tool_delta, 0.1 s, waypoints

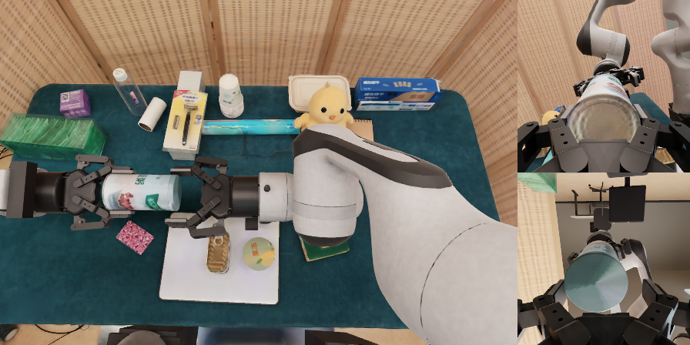R -148 543 170, -100 -1 0, 0 -1 -100, 85. L -234 553 181, 100 0 1, 1 25 -97, 63. Camera 856, 1 93 37, 100 -1 0

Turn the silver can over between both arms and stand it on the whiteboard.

R509492521499501500501 L500500500501500500460
